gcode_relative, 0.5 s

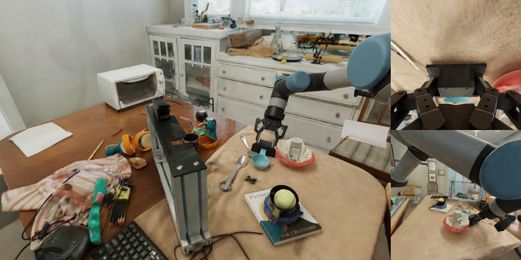R 682 -195 46, -18 63 -75, -92 -38 -9, 62. Camera 302 568 594, 63 -58 -52, -68 -73 -3

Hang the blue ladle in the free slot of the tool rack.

G91 G1 X-0.1 Y0.3 Z-0.4 A0.0 B-0.1 C0.3 S21.8
